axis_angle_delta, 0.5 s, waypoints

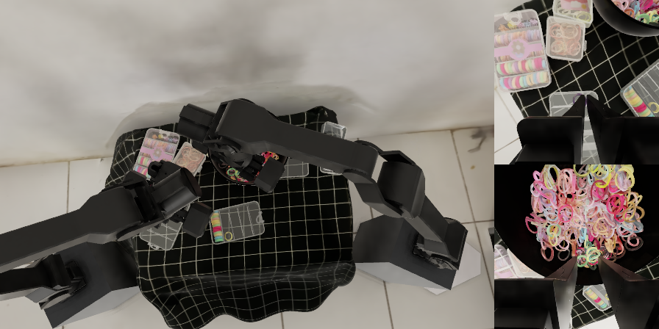R 207 9 74, 2 3 -100, -60 -80 -4, 25. L 148 146 57, 30 -17 -94, -51 -86 -1, 2. Camera -2 6 829, 27 -2 -96, -9 -100 0

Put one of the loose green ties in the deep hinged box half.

right position: -0.2 0.7 -0.4; rotation: 0.75 -0.19 -0.63 0.8; gripper: 2.5
left position: -0.2 0.6 -0.5; rotation: 0.02 -0.03 1.00 2.3; gripper: 0.0
